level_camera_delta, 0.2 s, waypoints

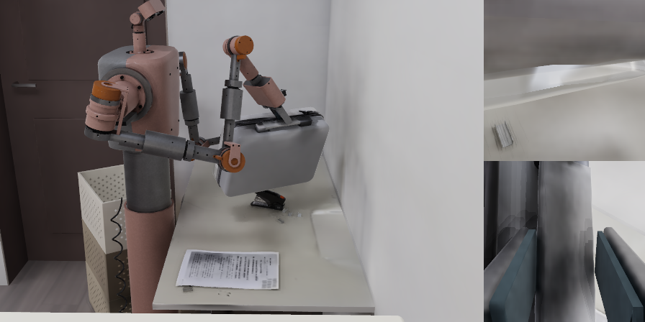R 135 479 1697, 57 81 15, 43 -14 -89, 25. L 97 739 1868, -10 19 -98, -98 -19 6, 78. Camera 879, 0 34 94, 100 0 0

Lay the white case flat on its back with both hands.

R497505505504503502475 L500494513504503501500
